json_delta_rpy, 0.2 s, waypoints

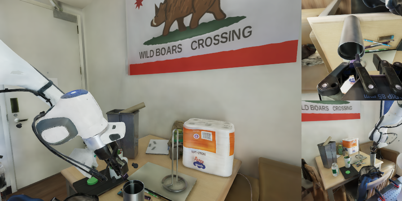R 534 -193 237, 42 -2 -91, 6 100 0, 35. Camera 218 -619 569, 75 65 -11, 66 -75 -2

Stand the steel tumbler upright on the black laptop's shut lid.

{"arm": {"position": {"x": 14.8, "y": -1.0, "z": -25.6}, "rotation": {"roll": -0.1, "pitch": 0.1, "yaw": 0.0}}}
